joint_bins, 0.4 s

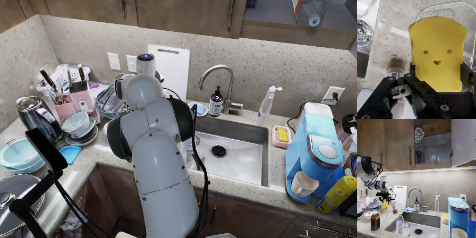R joints 40 50 -13 -72 14 132 1, 679 421 179, 15 11 -98, -42 90 4, 62. Camera -107 -10 977, 67 23 -70, 33 -95 0

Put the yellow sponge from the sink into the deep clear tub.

129 145 130 151 125 124 122 66
